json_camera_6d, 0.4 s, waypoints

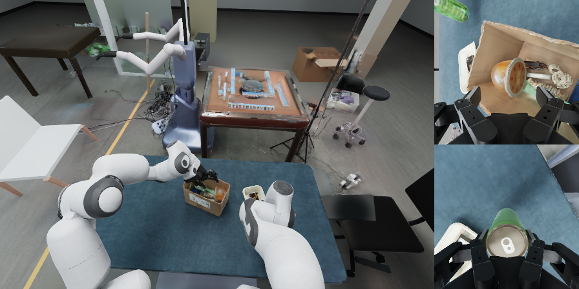R 226 378 946, -2 69 72, -63 55 -54, 53. L -35 227 1120, 56 70 45, -82 40 40, 81. Camera 1125, 3 -69 -73
{"right": {"position": [0.226, 0.378, 0.946], "rotation": [0.773, 0.470, -0.425, -0.634, 0.552, -0.542], "gripper": 0.053}, "left": {"position": [-0.035, 0.227, 1.120], "rotation": [-0.099, 0.593, -0.799, -0.824, 0.401, 0.400], "gripper": 0.081}}

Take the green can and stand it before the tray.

{"right": {"position": [0.226, 0.400, 0.966], "rotation": [0.774, 0.468, -0.427, -0.633, 0.552, -0.542], "gripper": 0.014}, "left": {"position": [-0.014, 0.255, 1.137], "rotation": [-0.098, 0.586, -0.805, -0.827, 0.402, 0.393], "gripper": 0.081}}
